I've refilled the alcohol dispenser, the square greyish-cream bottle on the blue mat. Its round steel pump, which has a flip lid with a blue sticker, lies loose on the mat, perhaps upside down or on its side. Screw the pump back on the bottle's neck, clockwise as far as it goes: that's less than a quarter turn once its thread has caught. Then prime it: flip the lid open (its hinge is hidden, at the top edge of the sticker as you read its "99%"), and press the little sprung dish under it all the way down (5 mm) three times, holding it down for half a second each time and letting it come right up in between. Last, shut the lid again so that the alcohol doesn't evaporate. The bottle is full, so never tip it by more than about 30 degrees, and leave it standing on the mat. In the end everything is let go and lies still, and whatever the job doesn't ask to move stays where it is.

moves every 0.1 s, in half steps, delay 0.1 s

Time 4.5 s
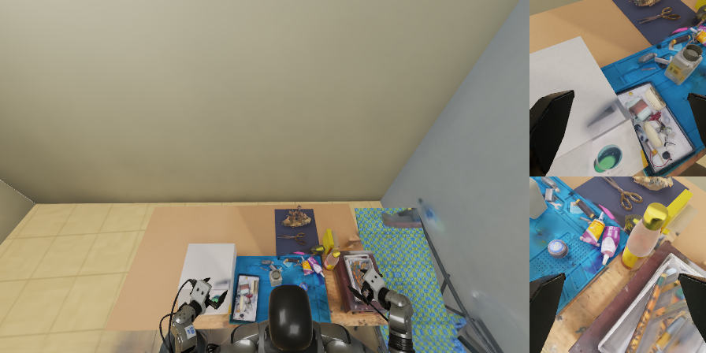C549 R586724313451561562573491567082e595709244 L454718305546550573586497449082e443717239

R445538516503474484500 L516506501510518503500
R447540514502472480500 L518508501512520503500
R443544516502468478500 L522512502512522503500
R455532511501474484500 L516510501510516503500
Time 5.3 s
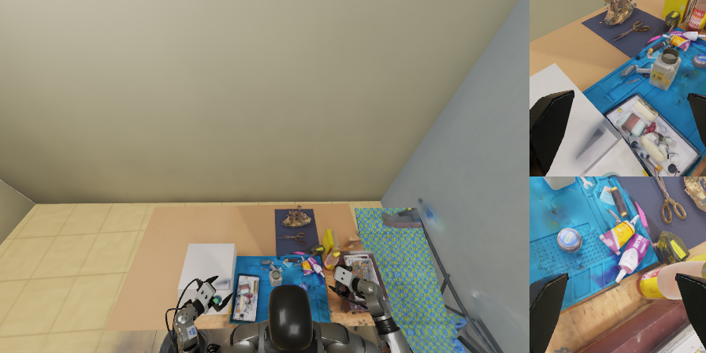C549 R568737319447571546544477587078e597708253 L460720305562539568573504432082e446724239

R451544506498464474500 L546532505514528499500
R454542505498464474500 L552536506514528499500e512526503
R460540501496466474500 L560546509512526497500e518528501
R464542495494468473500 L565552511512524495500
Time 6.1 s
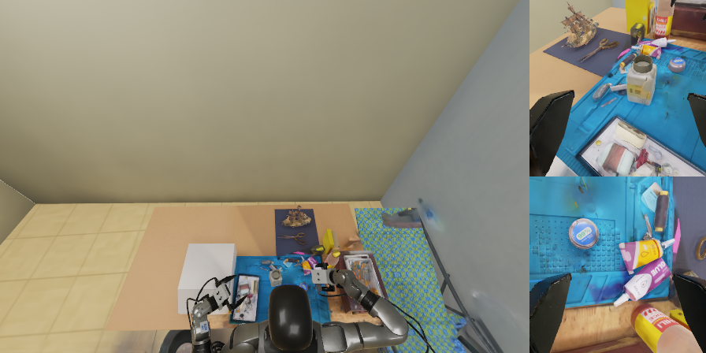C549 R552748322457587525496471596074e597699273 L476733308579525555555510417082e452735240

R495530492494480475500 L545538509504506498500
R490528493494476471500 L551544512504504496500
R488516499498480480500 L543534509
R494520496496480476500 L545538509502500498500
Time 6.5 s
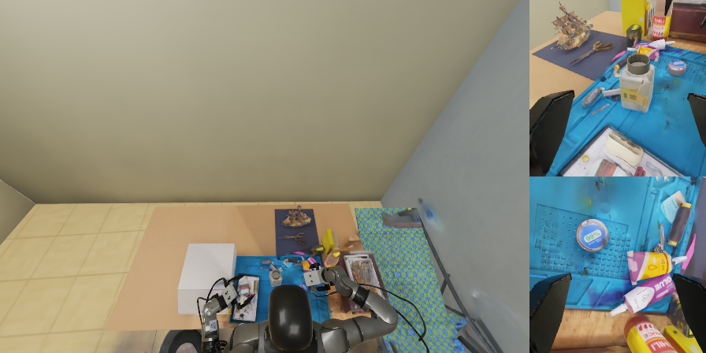C549 R549753321465592517479475594074e596706280 L483741310581521555554509417082e457740241

R490522493494474473500 L549546512500496496500
R490514499500478480500 L541534509
R496518496498480478500 L543536511500498496500
R494518496496476476500 L549544514500494494500
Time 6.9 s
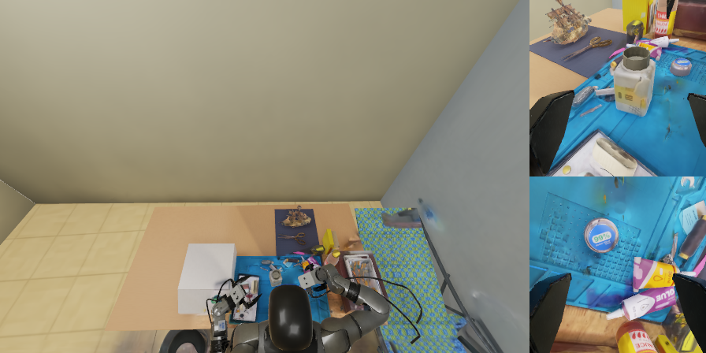C549 R547756320475596510464481591074e593709287 L489748312579519558557507418082e462743240

R492510501497480482500 L541534511500496496500
R498512500498482480500 L539532509500496496500
R496510498497480482500 L539530511500494496500
R492508499499478482500 L541532511500492496500
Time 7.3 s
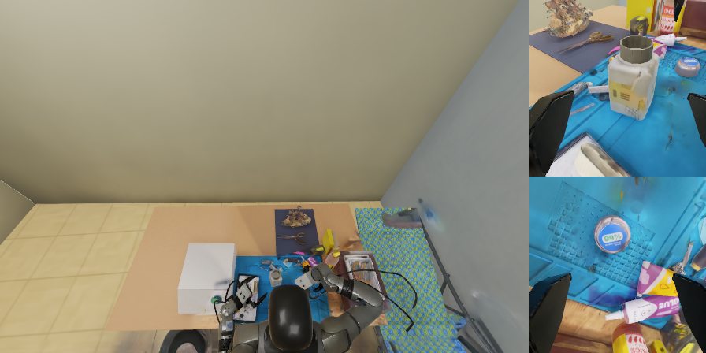C549 R545759319485599504451489587074e590710291 L494756314577518562562503422082e467746241

R498504500499486488500e486484521 L532516506
R496502502499488490500e489480519 L528510506502498498500
R496502498497488490500 L526508506502496496500
R494506494497488492500 L526510506502496496500
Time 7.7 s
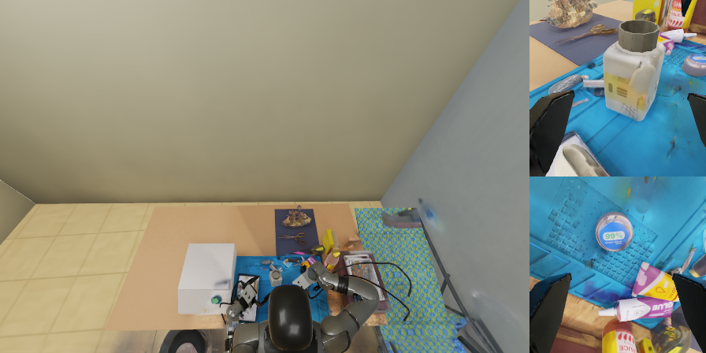C549 R545759319492600503444493582074e587709295 L498760316574518565566501425082e471747240

R496504496499488492500 L524506506
R496500502500490494500 L522504504504500498500
R496498506502492494500 L520500503
R496496506502492494500e491480513 L520498503504500496500
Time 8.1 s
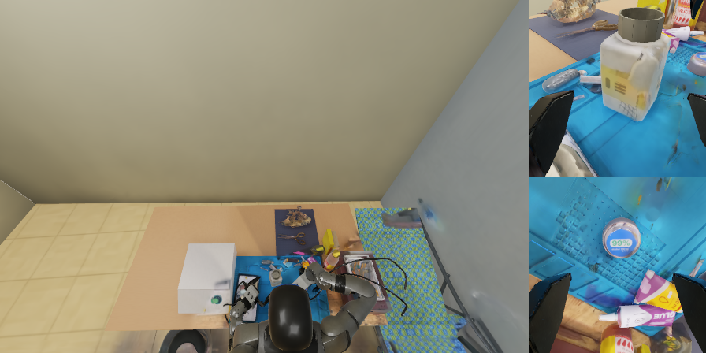C549 R544761318497600499439499579074e586708297 L500764317571518568569499428082e474748241

R496496504502492494500e491476513 L520498503
R496500500500494496500 L520496503504500496500
R498504496 L518496503
L516492503
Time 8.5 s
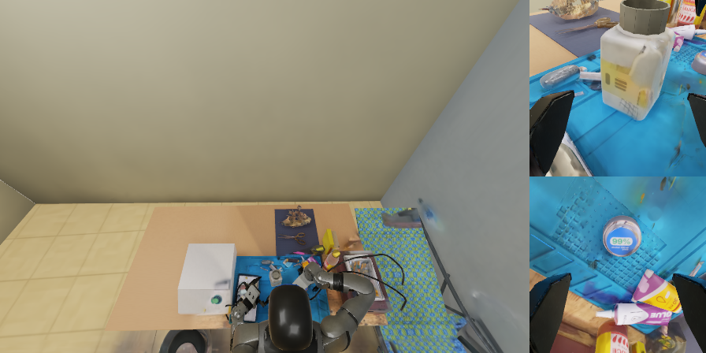C549 R544761318500600499436501577074e584706299 L501766318570517569571498429082e475749241

R496496502 L514488501
R496494504 L514486501
R496496502 L512486501
L512486501
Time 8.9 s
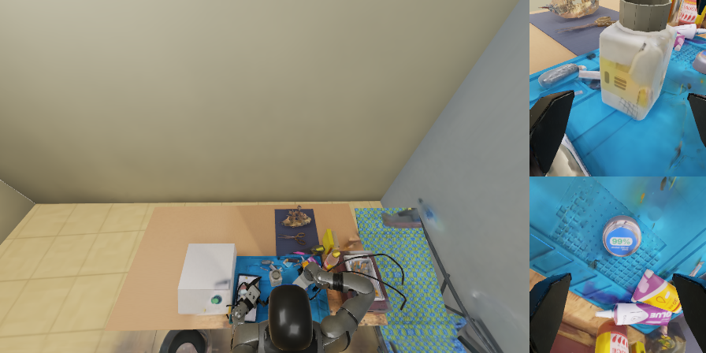C549 R544761318500600500436500576074e584706299 L501766318570517569571498429082e476749241

L510486501
L508490501
L504494500
hold
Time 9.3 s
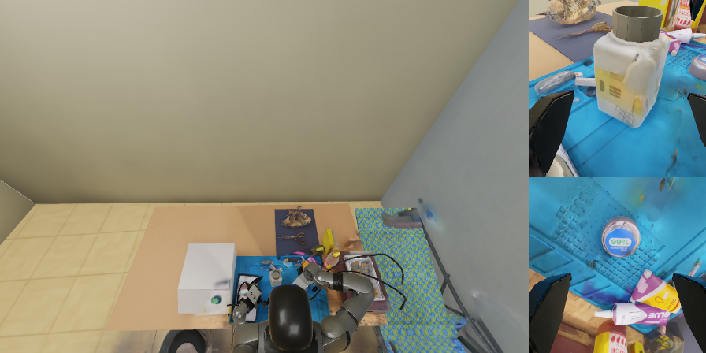C549 R544761318500600500435500576074e584706299 L503765318571516569570499428082e476749241

hold
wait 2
R496528498498498500490
R492552497498498500490
R494562498500500498494
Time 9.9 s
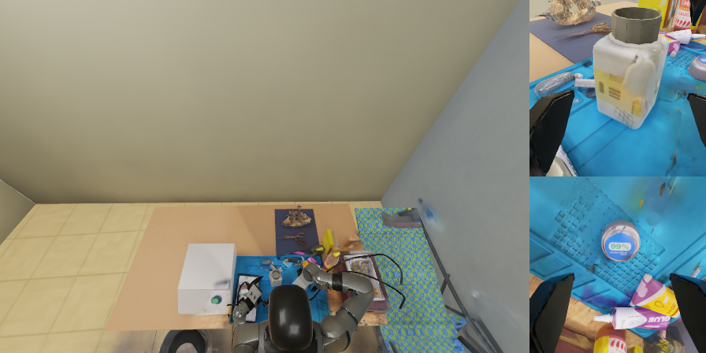C549 R543762318500600499435500576069e584707300 L503765318571516569570499428082e476749241

R502538504
R504532504
R504530504
R504534502
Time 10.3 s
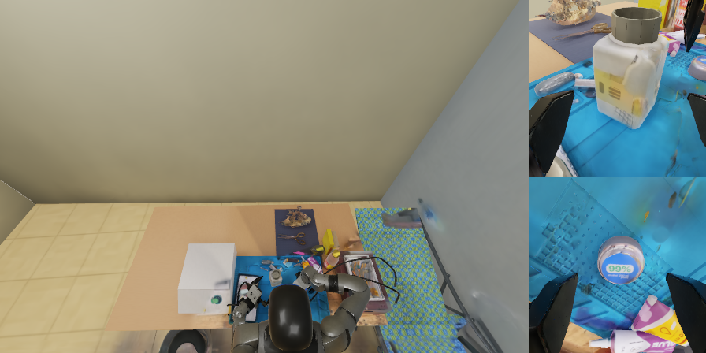C549 R542771317500600498435501576064e582712300 L503765318571516569570499428082e476749241

R506528504
R504522504
R502518502
R502516500
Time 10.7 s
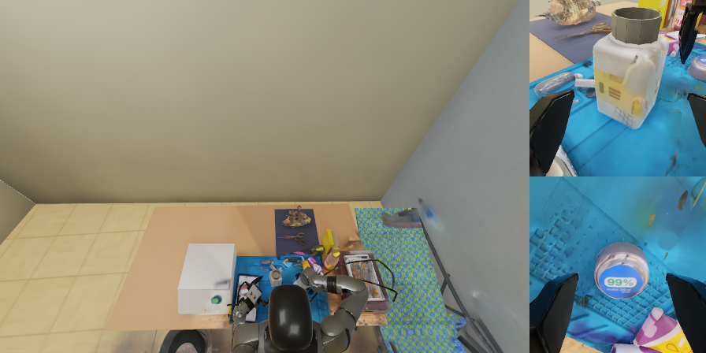C549 R542775317500600499435501576064e581714300 L503765318571516569570499428082e476749241

R502516500
R502514502
R502514502
R504512500
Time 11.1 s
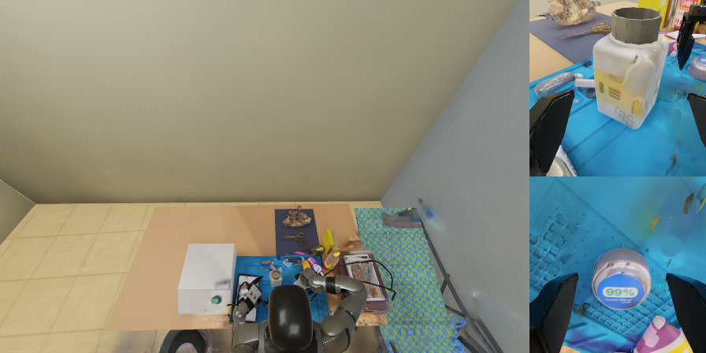C549 R542778317500600499435501576064e580715300 L503765318571516569570499428082e476749241

R504508500
R502504500
R502502500500500500460
R502502500500500500460
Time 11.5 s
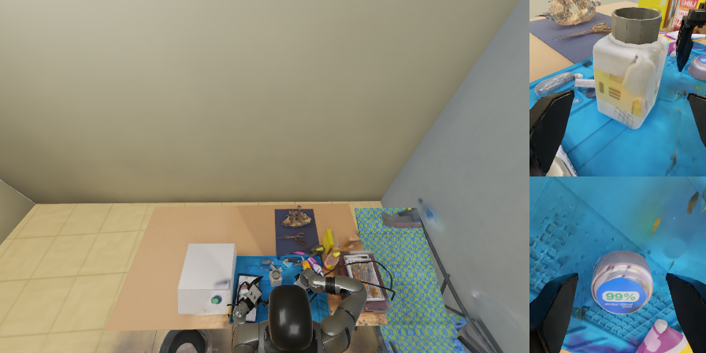C549 R542778317500600499435501576057e580716300 L503765318571516569570499428082e476749241

R502502500500500500460
R502502500502500500460
R502502502502500500460
R502502502502500500460
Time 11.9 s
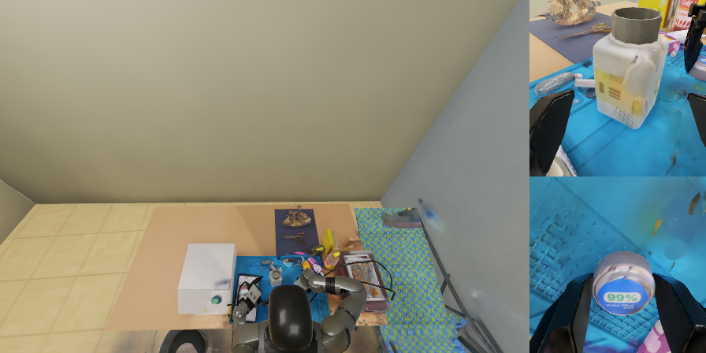C549 R542779317500600499435501576042e580716300 L503765318571515569570499428082e476749241

hold
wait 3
R502472502500490500490
R502442502500480500490
R498420498500472500490 L500502500
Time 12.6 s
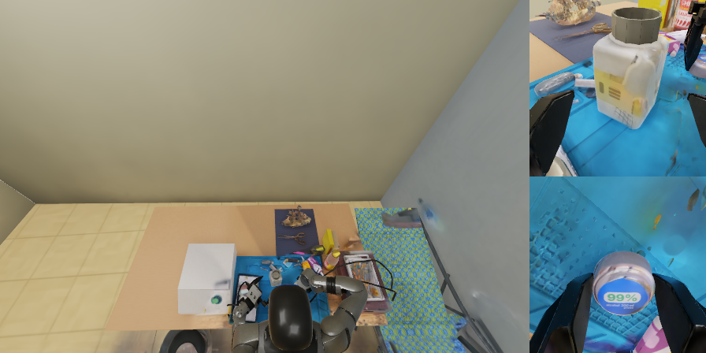C549 R543776318501600500433500574042e581714300 L503765318571515569570499428082e476749241

R482428505498464500490 L498502500
R471438516498458498490
R460448525498456498490
R456454529498456498490
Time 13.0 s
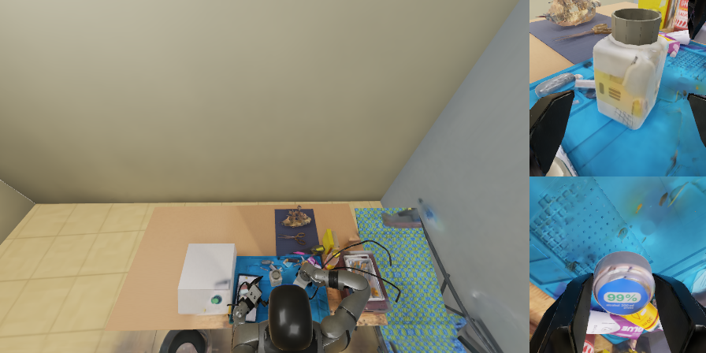C549 R540764320502600502418501557042e580707302 L503764318571515569570499428082e476749241

R450456526498456498490
R448456524498456498490
R443456518498458500490e448460528 L498502500
R439454515496458500490e444456526
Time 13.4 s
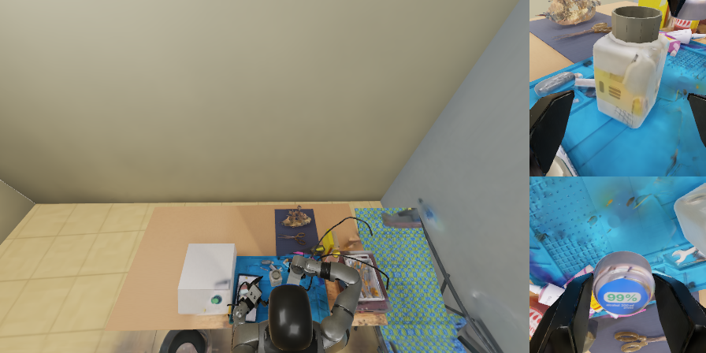C549 R532758324503600502406502535042e574704307 L503765318571516569570499428082e476749241

R439460505494460500490
R444468500492466501490
R454470501496474502490
R458470501498480504490e464470505 L498500500
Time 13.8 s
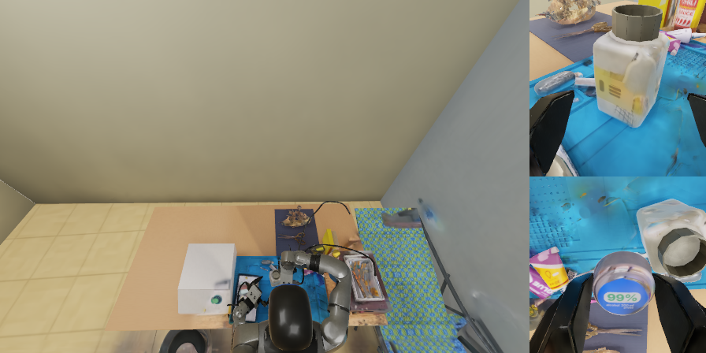C549 R520751326503600501400503507042e563698311 L503765318571516569570499428082e476749241

R464474499498484506490e468466502
R472482498496488504490
R476490494496492504490
R478488496498494502490
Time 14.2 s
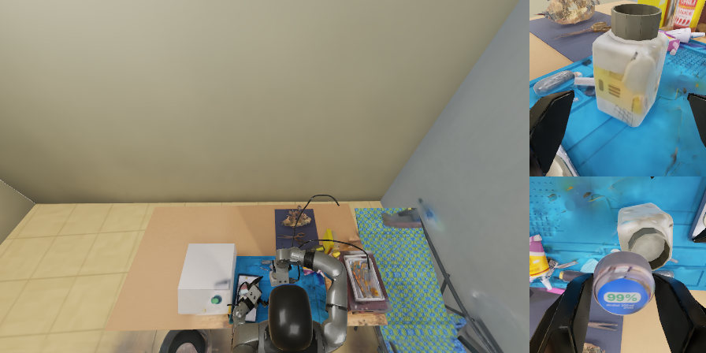C549 R514747326502600501400502496042e557694312 L503765318571516568569499428082e476749241

R482486499498494502490e482474497
R484486499498494502490e482470497
R488488499
R488494497498498502490
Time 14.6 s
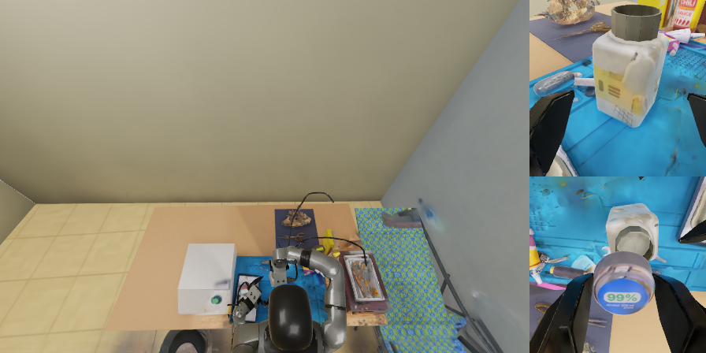C549 R512746325502600501400502492042e554691312 L503765318571515568569499428082e476749241

R486490499498496504490
R488490501
R490490501e490484495
R492490501e492482495
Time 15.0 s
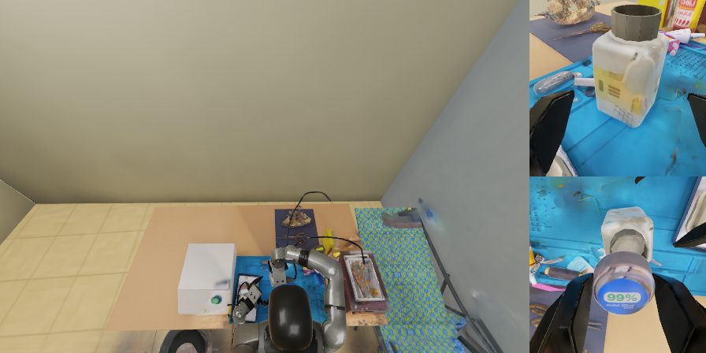C549 R510745325501600500401501489042e553690312 L503765318571515568569499428082e476749241

R496494500
hold
R496494500
R496494502
